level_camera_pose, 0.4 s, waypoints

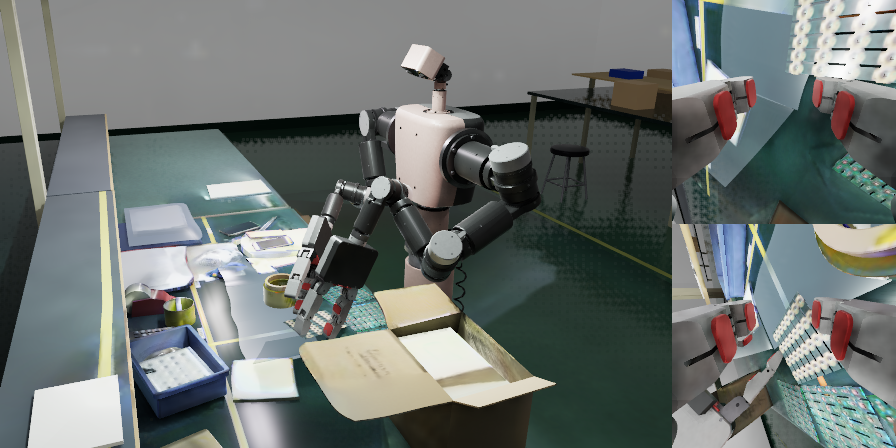R -114 811 1569, -30 58 -76, 21 81 54, 83. L -56 823 1426, -42 89 -17, 73 44 53, 84. Camera 865, 0 34 94, 100 0 0
R471703642470558424521581554083 L486706606458589483573544553084

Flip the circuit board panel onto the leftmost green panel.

R473703642471559425522581555083 L486698606447585504568539562084
